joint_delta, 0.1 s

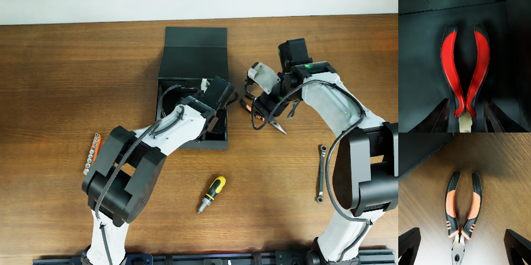R joints 8 113 81 -43 -12 -39, 420 -157 75, 23 25 -94, 75 -67 1, 78. L joints -36 120 79 -28 -10 -23, 392 4 26, 37 -7 -93, -19 -98 0, 34. Camera 28 29 896, 35 0 -94, -3 -100 -1

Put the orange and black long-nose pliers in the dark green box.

R509514497520506525499 L500484511472500500501
